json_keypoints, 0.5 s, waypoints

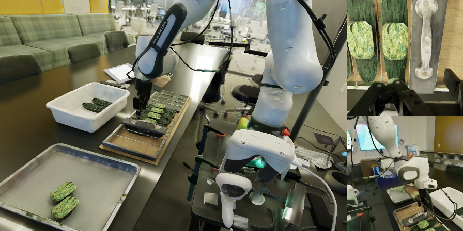R 527 6 126, 6 -1 -100, -11 99 -1, 58. Camera 123 716 586, 28 -82 -50, -92 -38 12
{"arm": {"points": [519.7, 7.1, 245.5, 531.2, -32.5, 126.2, 522.6, 45.0, 125.1]}}

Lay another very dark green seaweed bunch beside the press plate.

{"arm": {"points": [686.6, -26.6, 269.6, 716.3, -63.8, 152.7, 709.4, 14.1, 152.3]}}
